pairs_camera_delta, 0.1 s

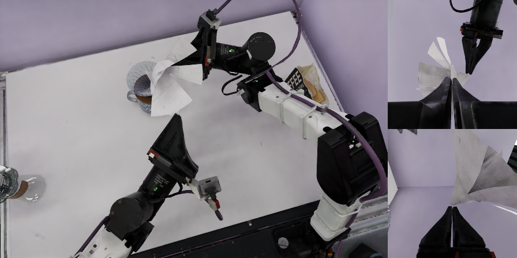R -51 -144 531, -98 -13 -14, 17 -28 -94, 0. L -30 -15 491, 55 -83 -4, 3 -2 100, 0. Camera 781, 0 -32 -95

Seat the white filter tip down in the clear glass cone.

R: position x=+9 y=+1 z=+9 rotation rx=-1.4 ry=+0.1 rz=-1.0 | L: position x=+0 y=+0 z=+0 rotation rx=-0.1 ry=+0.0 rz=+0.0 grip=-1
